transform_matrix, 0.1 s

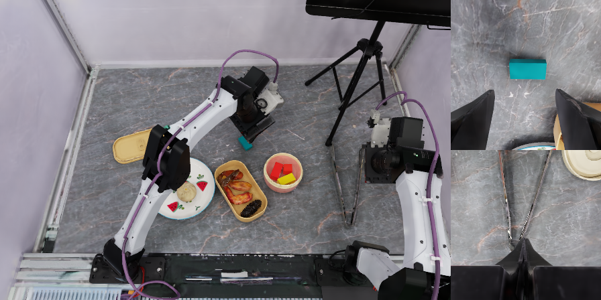R 216 -335 157, 47 0 -88, 0 -100 0, 0. L 409 -23 70, 20 -27 -94, -84 -54 -3, 65. Camera -169 7 969, 49 3 -87, 1 -100 -3
right matrix: 0.882 0.000 0.471 0.216 0.002 -1.000 -0.002 -0.335 0.471 0.003 -0.882 0.157; gripper: 0.000
left matrix: 0.498 -0.843 0.204 0.409 -0.800 -0.537 -0.267 -0.023 0.335 -0.030 -0.942 0.070; gripper: 0.065

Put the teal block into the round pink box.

right matrix: 0.882 -0.001 0.470 0.215 0.001 -1.000 -0.004 -0.336 0.470 0.004 -0.882 0.157
left matrix: 0.487 -0.854 0.184 0.407 -0.804 -0.520 -0.288 -0.025 0.341 -0.008 -0.940 0.061
